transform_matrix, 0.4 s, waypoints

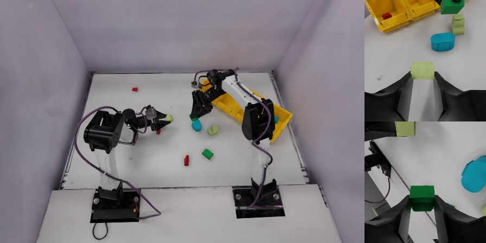R 354 -42 130, -19 72 -66, 33 -59 -74, 31. L 366 89 82, 28 -96 -2, -95 -28 -12, 31. Camera -159 38 931, 51 -2 -86, -2 -100 1
right matrix: 0.926 0.325 -0.192 0.354 0.358 -0.591 0.723 -0.042 0.122 -0.738 -0.663 0.130; gripper: 0.031
left matrix: -0.106 -0.954 0.282 0.366 -0.049 -0.278 -0.959 0.089 0.993 -0.115 -0.017 0.082; gripper: 0.031

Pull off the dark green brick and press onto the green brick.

right matrix: 0.786 0.613 -0.083 0.255 0.610 -0.746 0.268 -0.090 0.102 -0.261 -0.960 0.114; gripper: 0.000
left matrix: -0.103 -0.956 0.275 0.364 -0.050 -0.271 -0.961 0.090 0.993 -0.113 -0.020 0.080; gripper: 0.000
